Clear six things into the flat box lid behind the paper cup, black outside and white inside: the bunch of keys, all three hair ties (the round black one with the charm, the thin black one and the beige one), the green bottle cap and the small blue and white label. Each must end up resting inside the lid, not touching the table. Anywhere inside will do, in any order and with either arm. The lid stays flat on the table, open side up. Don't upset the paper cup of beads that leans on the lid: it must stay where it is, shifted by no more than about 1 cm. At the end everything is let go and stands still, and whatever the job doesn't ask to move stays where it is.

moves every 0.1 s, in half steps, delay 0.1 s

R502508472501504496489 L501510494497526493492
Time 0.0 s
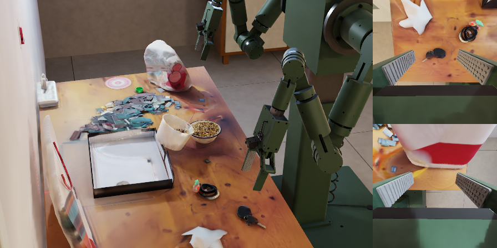C531 R511749803473596493479501598086e558735819 L540745585473596491477502597087e595729592

R505514442502510490489 L504520491497550487492
R505518421501512486475 L505522487495556485488
R506520411501514486484e486492446 L505522485495556487495
R507520413501514486479e489490450 L505522485495556487491
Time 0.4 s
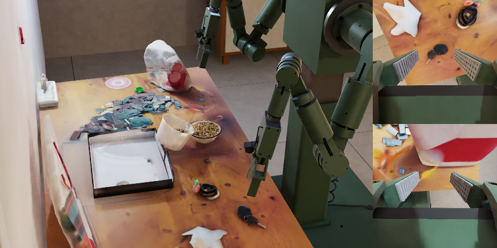C531 R512752790480598496487502599062e556734810 L541749583480598498514505599074e598727585

R505518421501512486490 L507522485495556485494
R506522409502516482485 L505520485495556485490
R509526395502518480492 L505520487495556485494
R508532412502516482489 L505518489495556485489
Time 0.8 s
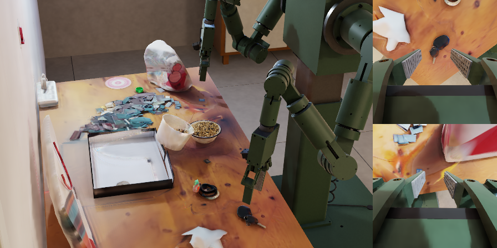C531 R514757771492600499500501600039e555731798 L542754581490600501555504583062e600723575

R506538436501514486495 L503518488495558485494
R503522468502508492500 L503526488498538491495
R502506492 L503536488499518496500
L504524493498508498500
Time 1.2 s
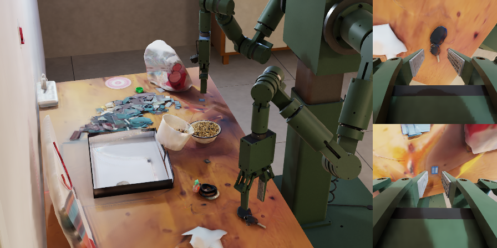C531 R515762760500600500507500600031e555729789 L543759579499600501580500560052e600719569

L503506497
hold
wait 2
R500520500 L500516500500498500500
R498542500 L500534500500496500500
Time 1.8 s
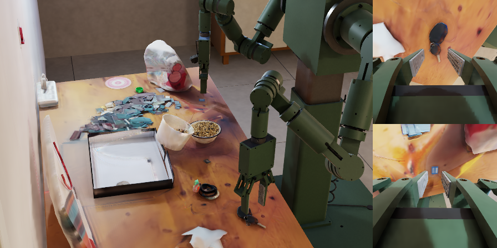C531 R514763760500600500508500600031e556730790 L543762578500600500581500558052e602719568

R502546502 L502536500
R502542502 L502532500
R502524502 L502530500
R502506502 L502530498
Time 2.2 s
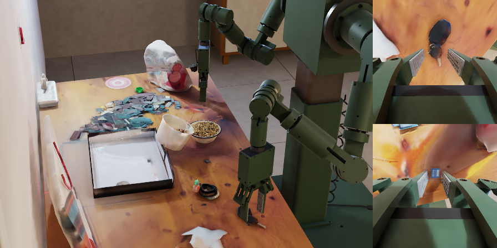C531 R514772760500600500508500600031e559732793 L543769578499600500580500560052e605721569

L502516498
L502504500
hold
hold
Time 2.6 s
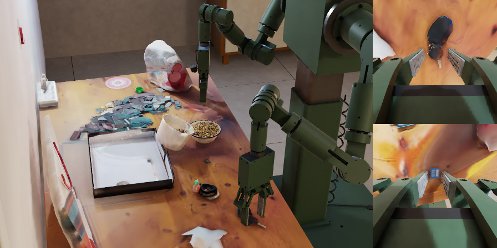C531 R514772760500600500508500600031e560733794 L543772578500600500580500560052e607722569

R500502500
R500504500
R500504500
R500504500
R500504500
R500504500
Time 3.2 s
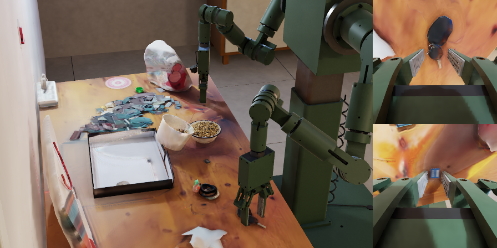C531 R514773760500600500508500600031e560733794 L543772578500600500580500560052e607722569

R500504500
R502504500
R502504500
R500500500
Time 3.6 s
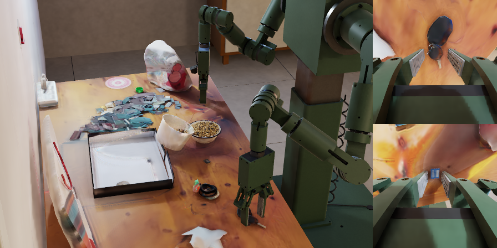C531 R514773760500600500508500600031e560733794 L543772578500600500580500560052e607722569

hold
hold
R500498500
R500494500
R500496500
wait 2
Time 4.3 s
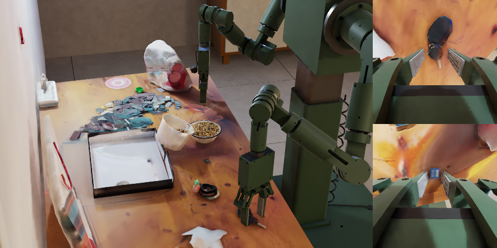C531 R514773760500600500507500600031e560733794 L543772578500600500580500560052e607722569

R500500500500500500480 L500502500500500500491
R500500500500500500480 L500506498500500498491
R500500500500500500486 L500504498500500498471
L500500500500500500479
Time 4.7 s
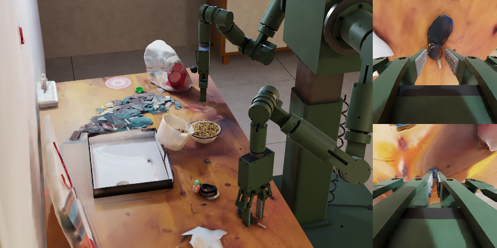C531 R514773760500600500508500600007e560733794 L543772578501600500580499560038e607722569

L500500500500500500486
L500500500500500500489
L500500500500500500489
L500500500500500500489
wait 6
R512500503500496500500 L495468503500502502490
R523502505500490500500 L490436508499504504490
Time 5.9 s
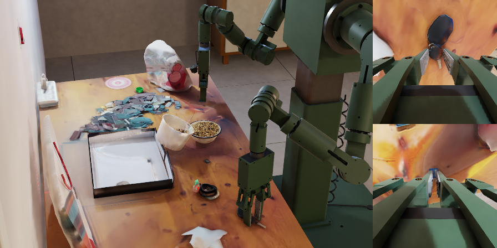C531 R515773760500600500507500600008e560733794 L543771578500600500580499559032e605722569

R525502506500488500500 L460434524498506508490
R527500506500488500500 L438440539500508510490
R529500507500488500500 L416464557499510512490
R527500508500488500500 L399486568499512514490
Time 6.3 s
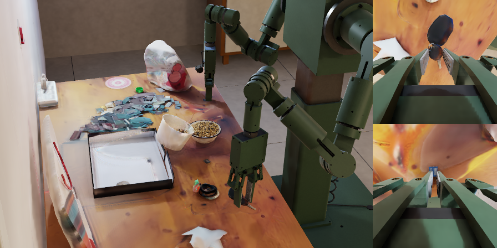C531 R520773761500600500499500600008e564735796 L534759585495600500583505555032e595718572

R527502508500488500500 L396492571497512514490
R527502506500490500500 L398492571497512514490
R527500506500490500500 L398494571499514514490
R527500506500488500500 L398494569499514514490
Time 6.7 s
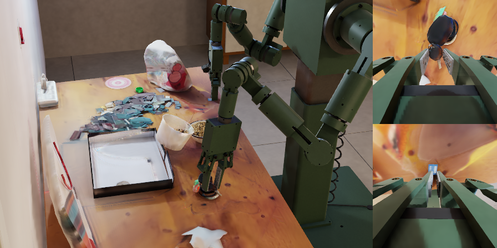C531 R526773762500600500490500600008e567736798 L511758600484599499587514548032e583713580

R529502509500488500500 L398492569499512514490
R527500508500488500500 L398492571497512514490
R527500506500488498500 L398494571497514514490
R527500506500488500500 L398494571498516516490
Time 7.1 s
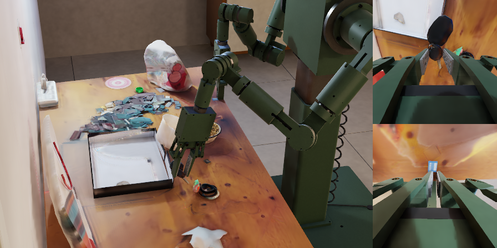C531 R532773764500600500482500598008e570738800 L489757615474596500589524539032e573708589

R518500504500494500500 L398492569498518520490
R505502503 L398492569497518522490
L398494569498518520490
L398494571498520520490
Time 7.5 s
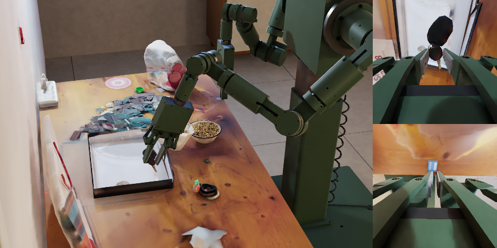C531 R535773765500600500478500598008e572738801 L467755630460591503588538526032e566702598

L407500565498520520490
L417506557498518520490
L449526536497510512490
L478544518
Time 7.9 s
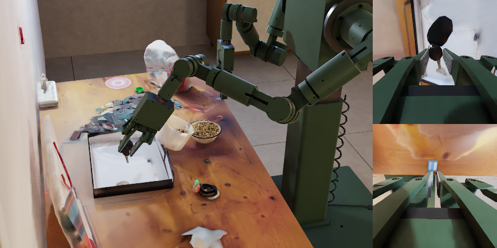C531 R535773765500600500478500598008e572738801 L448756643448585508585551514032e561698607

L492554506
L500556502
Re492500508 L502534498
Re492500508 L502508500
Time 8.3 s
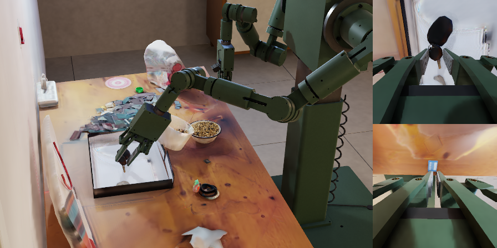C531 R535773765500600500478500598008e572738801 L446767644447585507585552514032e562699610

hold
hold
hold
hold
R502500500500500500523 L500500500500500500514
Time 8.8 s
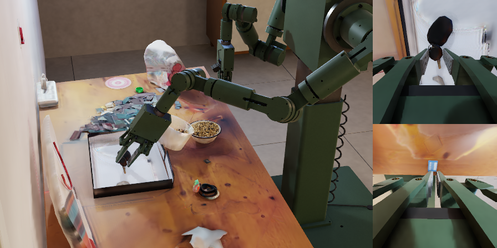C531 R535773765500600500478500598008e571738802 L446767645447585507585552513032e562699610

R504500501500500500523 L500500500500500500513
R504500499500498500518 L500500500500500500511
R500500500500500500507
R500500500
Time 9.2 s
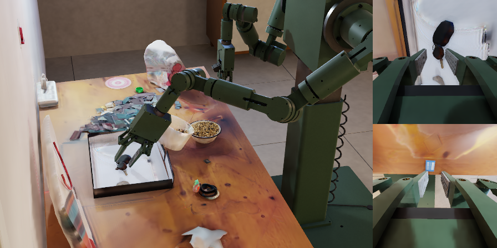C531 R535773765500600500478500598029e571738802 L446767645447585507585552513042e562699610

hold
hold
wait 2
R495494495 L509470496500496498500
R488488489500506500500 L516440491501492496500
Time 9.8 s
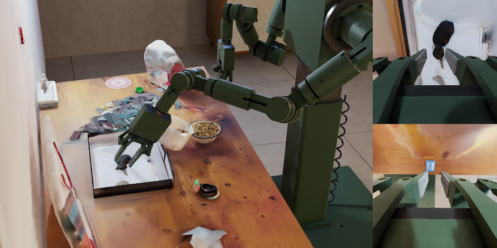C531 R535773765500600500478500598029e571738802 L447766644448585507585551514042e562699610

R483494484500510500500 L546444478507476489507
R482504482498510500500 L576460464510462484507
R490504490 L594482454511456480511
L604498449511454478508
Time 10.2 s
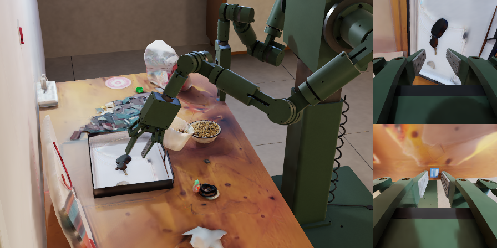C531 R532772762500600499484501599029e569737799 L459756638455590501584541535047e563700607

L606504448512452476512
L606504450512448474509
L598504454512446474509
L589502458512446474506
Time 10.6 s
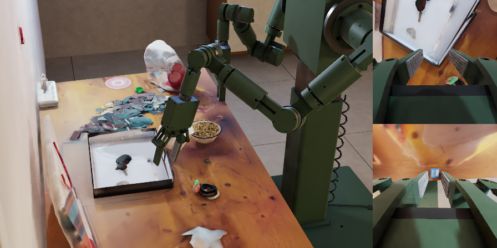C531 R532772761500600499484501599029e569737799 L482756627474597495570522568059e566705605

L582502463512448474507
L580502465514448474505
L564512471511456480505
L548524480507468485500
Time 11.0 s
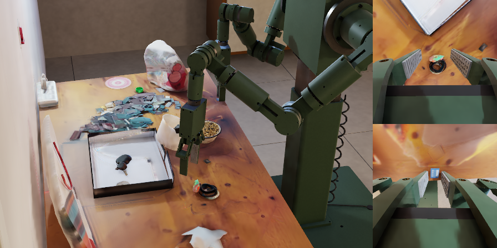C531 R532772761500600499485501599029e569737799 L500757618495600498541504591064e567707606

L525518489504484493500
L507506497
hold
hold
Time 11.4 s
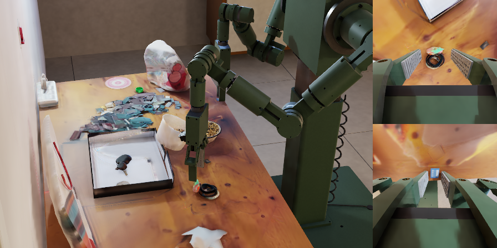C531 R532772761500600499485501599029e569737799 L505760617500600500531500595065e569709606

hold
R500502500
R500504500
R500504500
R500504500
R500504500
R500504500
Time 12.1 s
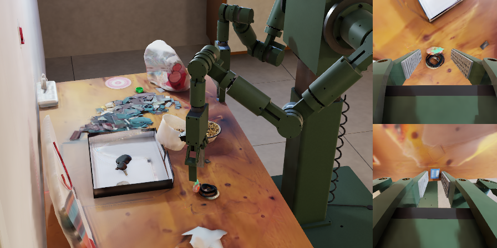C531 R532773761500600499485501599029e569737799 L505760617500600500531500595065e569709606

R500504500
R500504500
R500504500
R500500500
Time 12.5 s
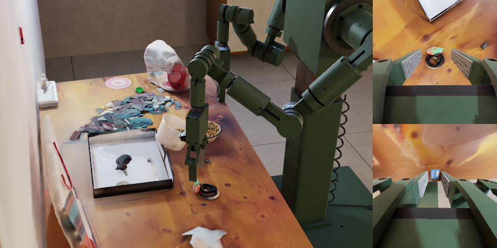C531 R531773761500600499485501599030e570737799 L505760617500600500531500595065e569709606

hold
R500500500
R500498500
R500496498
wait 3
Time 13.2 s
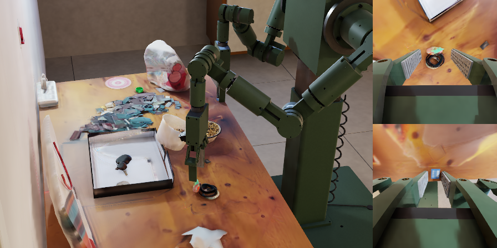C531 R532773761500600499485501599030e569737799 L505760617500600500531500595065e569709606

hold
R500500500500500500480 L498520498
R500500500500500500480 L499542496500496500500
R500500500500500500486 L501544496
L500538498
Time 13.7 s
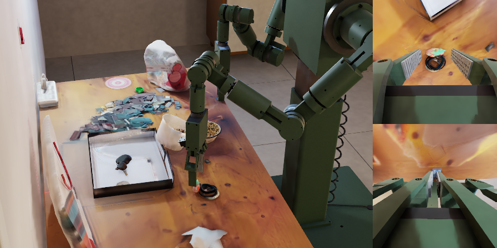C531 R532773761500600499485501599007e569737799 L504765616500600500529500596065e570711606

R502502500500500500505 L500534498
L502534498
L502518500500500498473
L502504500500500498473
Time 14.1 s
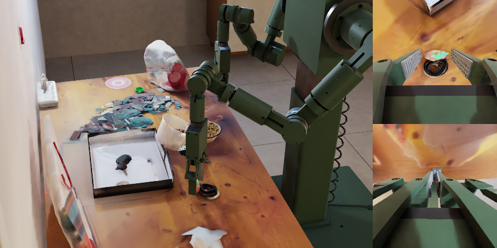C531 R532773761500600499485501599007e570737799 L504772616500600500529500596062e572713606

L498500500500500500480
L500500500500500500493
L500500500500500500493
L500500500500500500493
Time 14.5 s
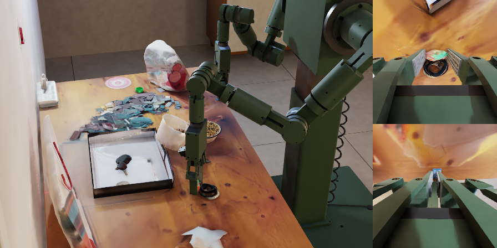C531 R532773761500600499485501599007e570737799 L504772616500600500529500596047e572713606

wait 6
R508500502500496500500 L496472501
R515500505500492500500 L493444503500500502490
R517500506502490500500 L468432513501500506490
R518500504502490498500 L450434522500500508490
R510500502 L424452530501500515490
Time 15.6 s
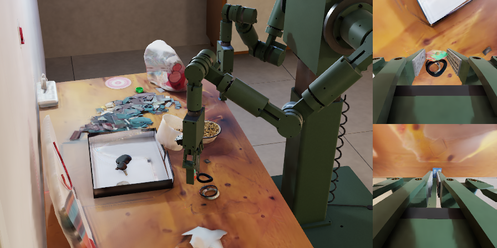C531 R534773762500600500479500598008e571738800 L500762618498600500529500596047e568707607

L403472540502500519490
L398482543502500519490
L396482542501500521490
L412494536501500521490
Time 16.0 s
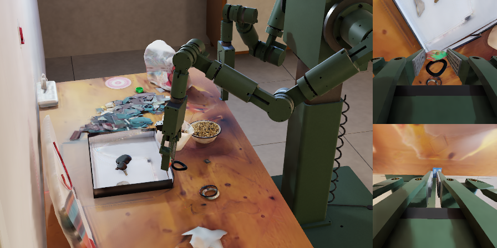C531 R535773762501600500478500597008e571738800 L480756626484599502529503596047e562698611

L427506531502500519490
L457528519500500510490
L482542506
L496548501
